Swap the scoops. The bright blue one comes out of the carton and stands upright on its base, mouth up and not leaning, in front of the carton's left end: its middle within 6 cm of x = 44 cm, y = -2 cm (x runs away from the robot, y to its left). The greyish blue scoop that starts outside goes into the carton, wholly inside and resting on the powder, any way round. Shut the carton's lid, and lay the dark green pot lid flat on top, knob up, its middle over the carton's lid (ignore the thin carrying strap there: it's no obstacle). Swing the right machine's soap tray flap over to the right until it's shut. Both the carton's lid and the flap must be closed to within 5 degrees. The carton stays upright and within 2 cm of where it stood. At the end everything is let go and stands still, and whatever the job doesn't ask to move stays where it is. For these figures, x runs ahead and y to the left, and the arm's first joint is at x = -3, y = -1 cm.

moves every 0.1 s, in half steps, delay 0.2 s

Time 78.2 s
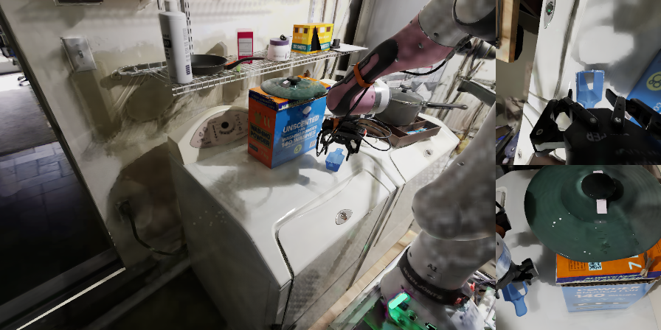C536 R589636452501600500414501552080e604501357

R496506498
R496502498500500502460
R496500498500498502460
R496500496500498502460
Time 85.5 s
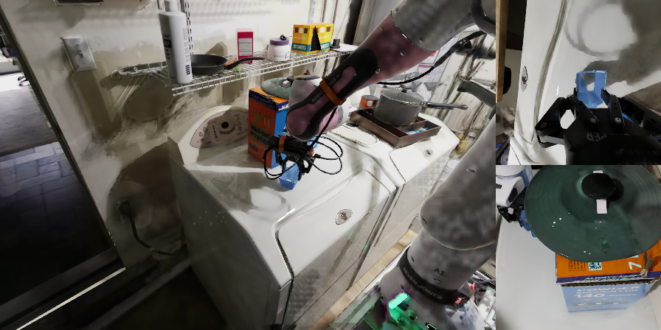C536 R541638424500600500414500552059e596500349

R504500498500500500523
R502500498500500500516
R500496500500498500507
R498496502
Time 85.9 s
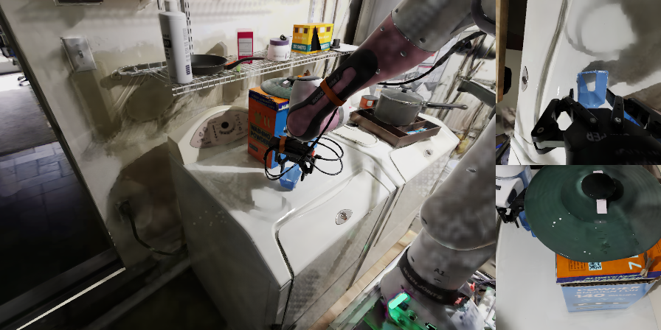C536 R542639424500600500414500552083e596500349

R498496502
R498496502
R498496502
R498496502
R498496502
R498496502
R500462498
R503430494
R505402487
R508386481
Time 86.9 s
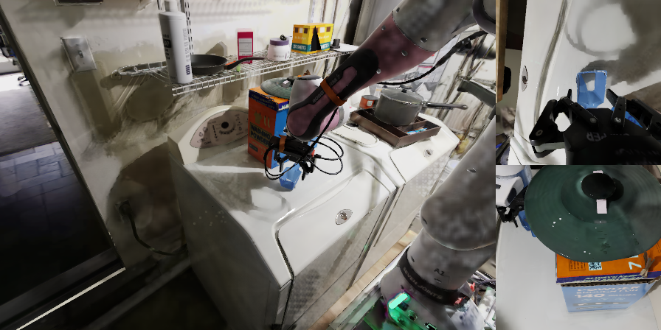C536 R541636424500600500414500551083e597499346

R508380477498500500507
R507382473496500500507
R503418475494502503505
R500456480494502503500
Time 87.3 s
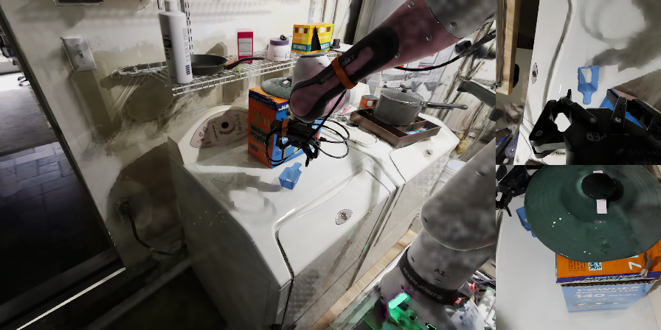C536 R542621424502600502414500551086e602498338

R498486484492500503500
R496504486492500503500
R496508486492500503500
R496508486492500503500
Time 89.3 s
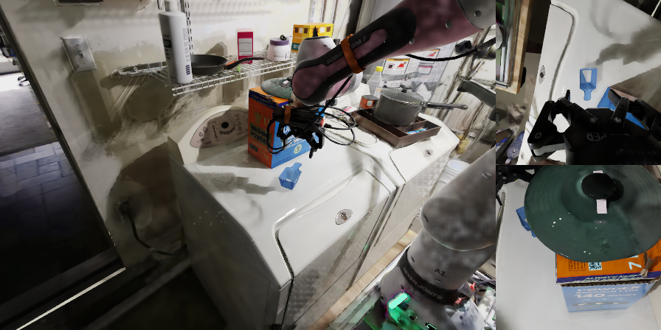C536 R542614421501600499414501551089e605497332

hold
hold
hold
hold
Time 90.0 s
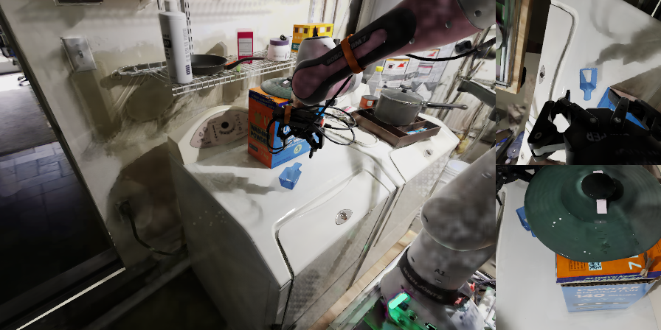C536 R542614421501600499414501551089e605497332

done
